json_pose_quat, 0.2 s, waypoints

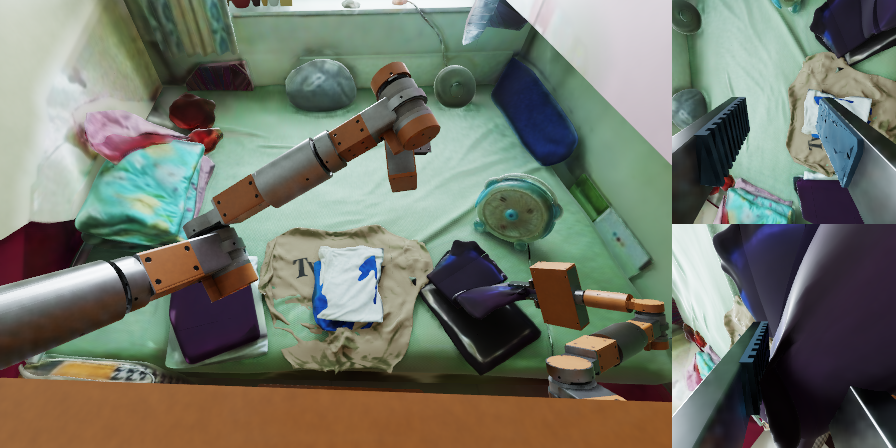R 485 -495 168, 48 47 -74, -69 -32 -65, 21. L 564 -115 561, 46 -22 -86, -89 -10 -45, 45. Base. Camera 61 0 1009, 61 2 -79, 3 -100 -1
{"right": {"position": [0.485, -0.495, 0.168], "rotation": [0.345, -0.808, 0.469, -0.095], "gripper": 0.021}, "left": {"position": [0.564, -0.115, 0.561], "rotation": [0.084, -0.698, 0.665, -0.253], "gripper": 0.045}, "base": [0.000, 0.000, 0.000]}

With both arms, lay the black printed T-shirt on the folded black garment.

{"right": {"position": [0.481, -0.496, 0.160], "rotation": [0.353, -0.807, 0.465, -0.096], "gripper": 0.000}}
